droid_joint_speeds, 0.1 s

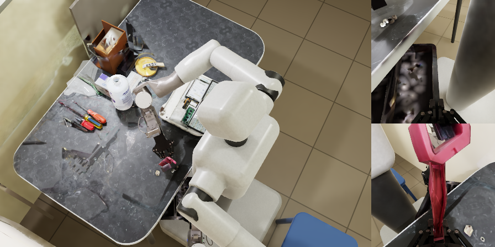R joints 67 19 -100 -73 46 -9 78, 217 63 84, -75 46 -47, 60 78 -19, 14. L joints 74 5 -15 -112 20 -33 -47, 38 150 -51, 42 -69 -59, -86 -51 -2, 5. Camera -115 461 1649, 21 -33 -92, -84 -54 0

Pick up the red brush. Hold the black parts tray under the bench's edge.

[-0.02, -0.08, -0.03, 0.08, 0.01, -0.04, 0.01, 1.00, 0.08, 0.19, 0.15, -0.07, 0.01, 0.13, 0.25, 1.00]
